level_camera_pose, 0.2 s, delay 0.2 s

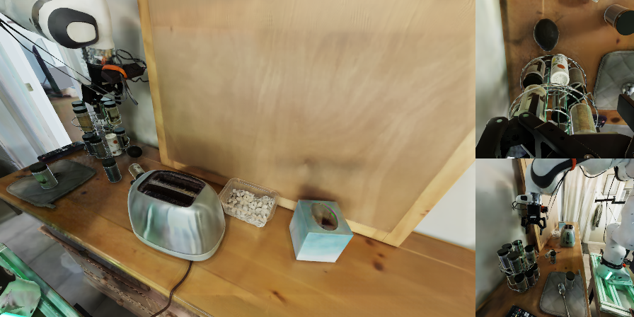R -463 290 690, -21 97 11, -33 3 -94, 87. Camera 542, 4 58 82, 100 -7 0
R384572423479597511467503406087

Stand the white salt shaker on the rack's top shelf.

R386589420462589524448501414087
